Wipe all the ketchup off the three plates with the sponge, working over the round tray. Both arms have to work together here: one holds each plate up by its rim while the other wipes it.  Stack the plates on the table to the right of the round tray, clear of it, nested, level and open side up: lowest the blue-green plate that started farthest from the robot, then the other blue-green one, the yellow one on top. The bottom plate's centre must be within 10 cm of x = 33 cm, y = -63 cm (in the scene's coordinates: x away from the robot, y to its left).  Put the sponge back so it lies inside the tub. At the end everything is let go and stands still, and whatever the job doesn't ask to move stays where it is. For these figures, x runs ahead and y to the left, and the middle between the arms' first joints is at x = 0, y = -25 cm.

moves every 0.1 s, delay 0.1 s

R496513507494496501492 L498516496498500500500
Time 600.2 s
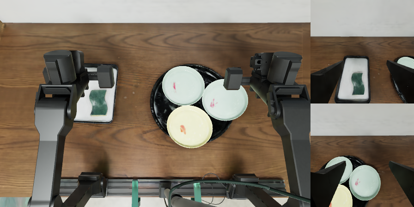C571 R575657332499565576600501501086 L450654332500564577600500500087

R491525515488491503492 L496531492495499500500
R487537521482487504489 L493546488493499500500
R486541524479485505491 L493551486493499500500
R485544525478485505485 L492554486492499500494
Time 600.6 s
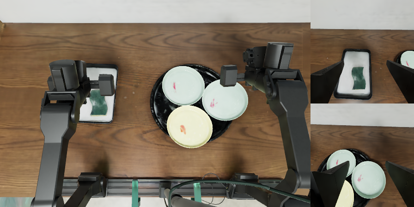C571 R571671339484580557599508515063 L447671327499570571600500501086

R485544526478485505495 L493553486492499500494
R485543526478485505485 L492554486492499500500
R485544525478484505495 L492554486493499500500
R485544525479484505483 L493551487493499500495
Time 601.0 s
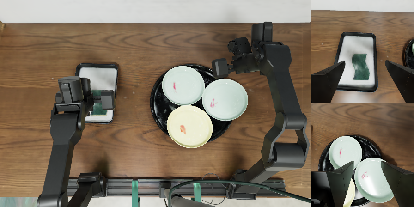C571 R565690349469592525593523530041 L444693321498578563600500503081

R485543525479485505495 L493550487493499500495
R486540520483488504485 L495537490495499500500
R487537514487491503500 L496525493496499500500
R490527508494495502491 L499510498
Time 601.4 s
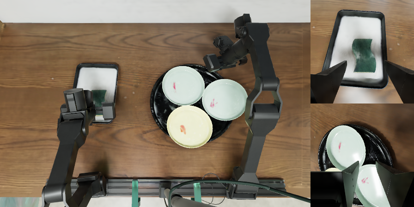C571 R559707356462592496585537538022 L442708317498583556600500504075

R492517503497498500500 L499503500
R496507501
hold
hold
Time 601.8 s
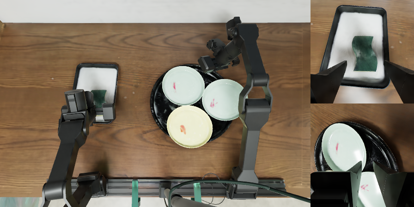C571 R557712357462592492584538539022 L442709317497583556600500504075

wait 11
R497508499502500500500 L501508502501500500500
R494515498504500500500 L502516505502501500500
R491522497503500501500 L502523506
R490523498502500501500 L502525508502501500500
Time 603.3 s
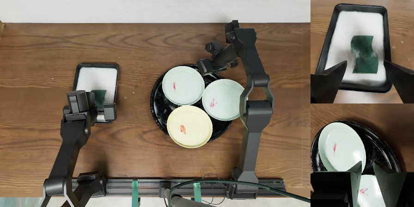C571 R555717356462592496584537540022 L443714318498582557600500504075

R491520499 L502525507
R492517500 L501524505
R496511500 L500519503
R497507499 L500516501
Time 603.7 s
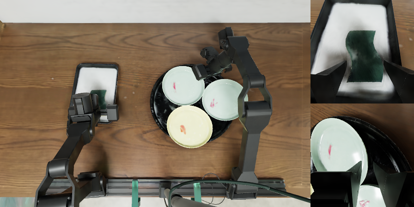C571 R552724355461592497584537541022 L443723320498581558600500503075

R499503500 L500510501
L500507500
R500501499500500500477 L500503500500500500477
R500501499500500500477 L500502499500500500478
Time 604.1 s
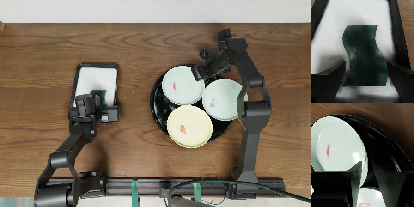C571 R552724355461592497584537540010 L443726321498581558600500503063

R500500499500500500490 L500500500500500500490
hold
hold
hold
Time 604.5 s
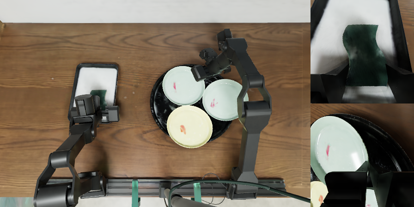C571 R552725355461592497584537541001 L443726321498581558600500503056

L500500500500500500507
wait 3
R500492500 L500491500
R500484499 L500482500
R501472498 L500468502
R501465495 L501458503
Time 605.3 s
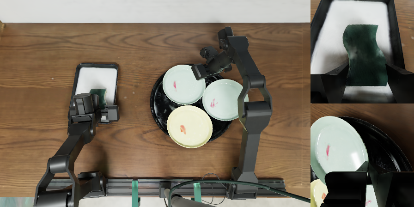C571 R552717355461592496584537540001 L443718321498581558600500503056

R504468484499501500499 L513454502500504500500
R507474474498502501499 L524455499500508500500
R508483465496503501499 L540459495500514500500
R509489461496503502499 L551461493500517500500
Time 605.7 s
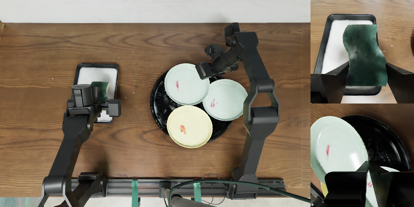C571 R555707344461592495585539537001 L455701320507582557599500488056

R507493469497503502499 L559466492499520500500
R505496479 L560468492499520501500
R503498491 L562480492499521501500
R501500497 L565489492499522501500
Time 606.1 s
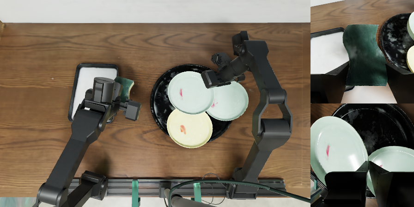C571 R557705337459591494585540534001 L479690318521583552592501461056

L566498492499522501500
L568500492499523500500
L566502492499522500500
L564501493499521500500
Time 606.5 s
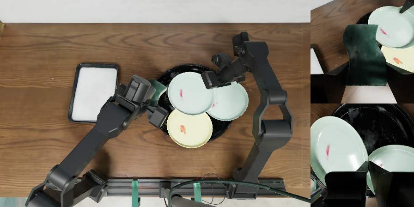C571 R557705337459591494585540534001 L505691315535584541576500435056

L548501495499516500500
L532500497500511500500
L513499499500505500500
L505499500
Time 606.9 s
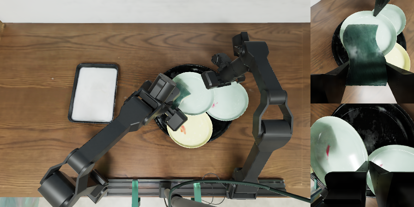C571 R557705337459591494585540534001 L516691314540584536566500425056

hold
hold
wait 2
L508503509
L517507518501499500500
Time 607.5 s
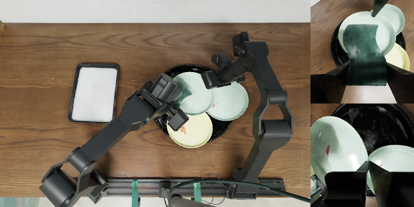C571 R557705337459591494585540534001 L518692316540584535566500425056

L523510525
L525511527501499501500
L522515521
L520518515501499499500
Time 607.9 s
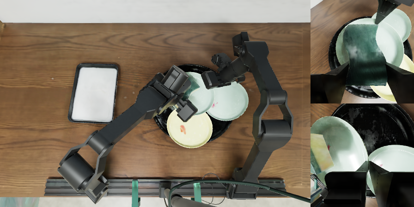C571 R557705337459591494585540534001 L526697325539584537567502426056

L513519509501499497500
L508518507502500497500
L503517505502500496500
L500515505502500494500
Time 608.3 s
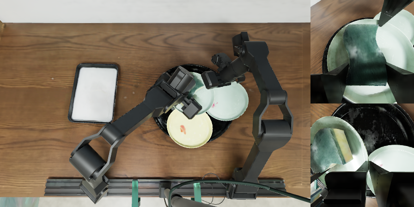C571 R557705337459591494585540534001 L530704328542582539567500426056

L499511503502500494500
L500508501502500495500
L506503494
L511501487502500501500
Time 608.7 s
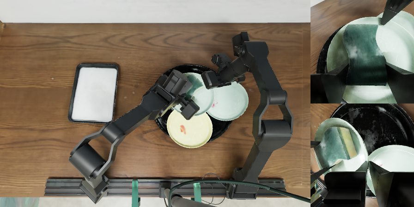C571 R557705337459591494585540534002 L532708327548577541567498426056

L512499486
L510500488
L505500494500499501500
L502501497
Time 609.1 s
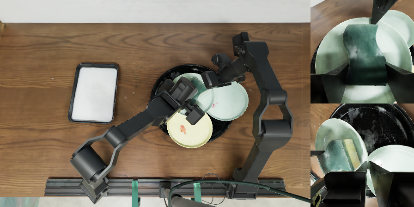C571 R557705337459591494585540534002 L535707323546578542567500426056

L494501506499500499500
L488501512498501497500
L487501514498500496500
L489502511498500497500
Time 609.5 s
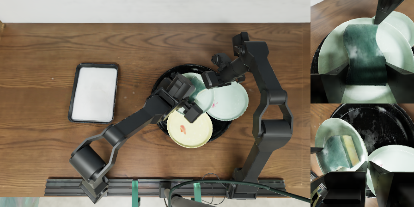C571 R557705337459591494585540534002 L532707327549577541567496426056

L494501505
L498501502
L506501493501500501500
L511500487
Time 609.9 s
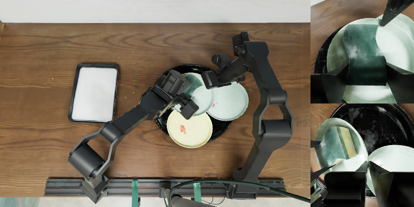C571 R557705337459591494585540534002 L532708327550577541567496426056

L511500486
L510500489501500501500
L505501494
L502500497
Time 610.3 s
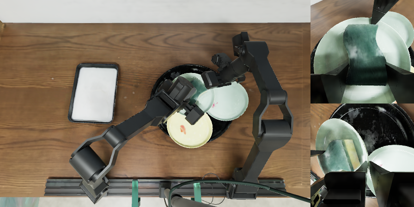C571 R557705337459591494585540534002 L535708324549577542567498426056

L494500506500500501500
L489500512500500502500
L488500514
L490500511500500502500
